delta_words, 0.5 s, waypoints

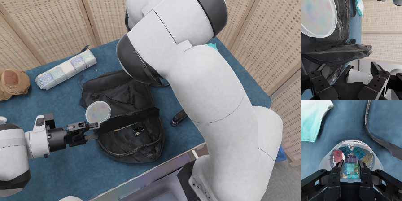R 43 766 693, -2 100 7, -67 4 -74, 28. L -205 669 234, 89 32 33, 30 -95 12, 79. Camera 805, -1 88 47, 100 1 0

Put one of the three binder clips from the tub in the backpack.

R right 6 down 6 near 5 tipnear 4 tipright 4 L right 0
